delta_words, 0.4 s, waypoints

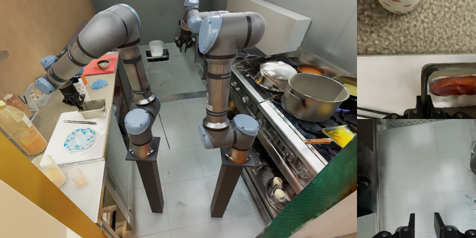R 22 494 1196, -14 95 29, 99 12 10, 28. L -614 697 850, 11 99 2, 98 -11 18, 9. Camera 800, -1 69 73, 100 2 0

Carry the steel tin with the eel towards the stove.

R right 0 tipaway 0 open 1 L right 29 up 23 near 1 tipaway 0 close 8
